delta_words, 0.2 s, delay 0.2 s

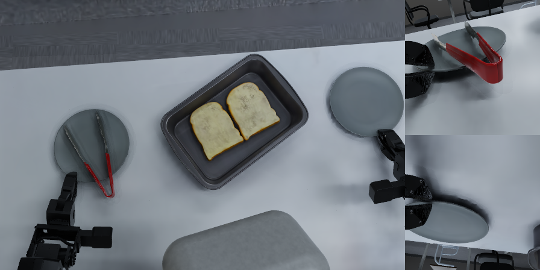R 486 1103 260, -17 64 75, -15 -76 63, 6. L -341 1103 144, -2 63 78, -16 77 -62, 7. Camera 1123, 0 97 23, 100 0 0

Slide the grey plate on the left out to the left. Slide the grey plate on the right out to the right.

R up 4 near 1 tipaway 0 open 24 L right 1 up 3 near 2 tipaway 0 open 24
